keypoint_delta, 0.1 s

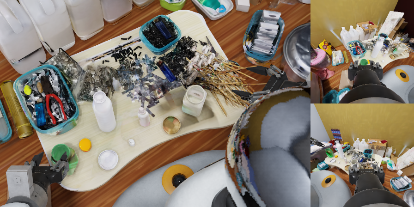R 227 1056 506, -71 53 47, 56 2 83, 76. L -254 1074 310, 5 72 70, 100 -6 -1, 57. Camera 1230, 0 92 38, 100 0 0

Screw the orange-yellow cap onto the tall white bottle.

R474505505494492476476495486 L495501530508512480517512490
